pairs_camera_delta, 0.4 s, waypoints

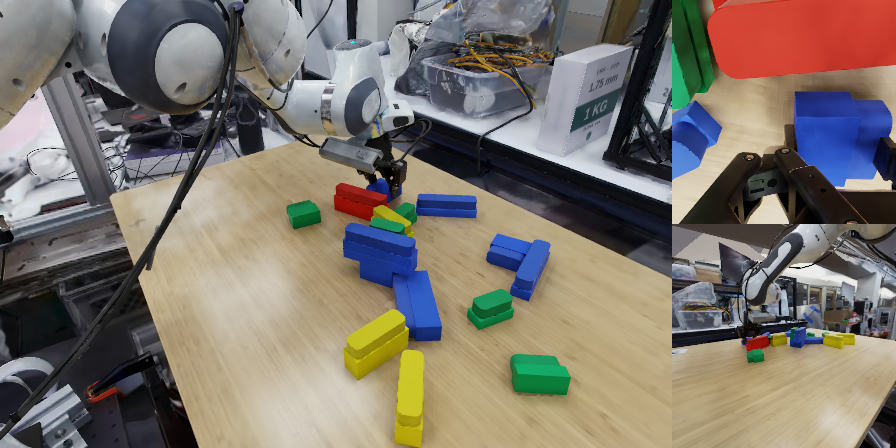R 112 -82 962, 23 69 69, -74 -33 58, 54. Camera 494, -6 -83 -55

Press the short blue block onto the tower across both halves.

position x=-39 y=-55 z=-82 rotation rx=+0.2 ry=+10.2 rz=+8.0 grip=-15
